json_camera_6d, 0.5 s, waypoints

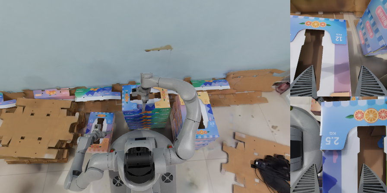R -19 67 1336, -7 57 82, -7 -82 57, 116. L -387 342 1568, 15 4 99, 99 -1 -15, 118. Camera 1746, -1 -50 -86
{"right": {"position": [-0.019, 0.067, 1.336], "rotation": [-0.995, 0.013, -0.100, -0.068, -0.822, 0.566], "gripper": 0.116}, "left": {"position": [-0.387, 0.342, 1.568], "rotation": [0.000, -0.999, 0.040, 0.989, -0.006, -0.147], "gripper": 0.118}}

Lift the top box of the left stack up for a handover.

{"right": {"position": [-0.017, 0.067, 1.336], "rotation": [-0.995, 0.012, -0.097, -0.065, -0.821, 0.567], "gripper": 0.120}, "left": {"position": [-0.387, 0.339, 1.615], "rotation": [-0.011, -0.999, 0.039, 0.989, -0.016, -0.145], "gripper": 0.120}}
